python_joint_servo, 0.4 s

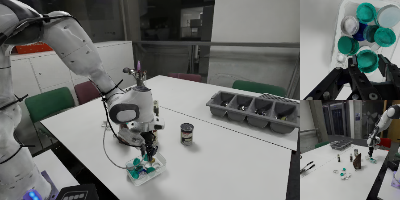R joints -26 16 -2 -140 1 155 -26, 423 -239 80, -1 -1 -100, 6 100 -1, 39. Camera 30 -659 636, 66 63 -42, 67 -74 -6
arm.servo_j([-0.461, 0.274, -0.042, -2.441, 0.026, 2.709, -0.452])
arm.gripper.move(0.039)

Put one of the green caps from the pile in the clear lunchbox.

arm.servo_j([-0.487, 0.323, -0.021, -2.422, 0.061, 2.740, -0.501])
arm.gripper.move(0.000)
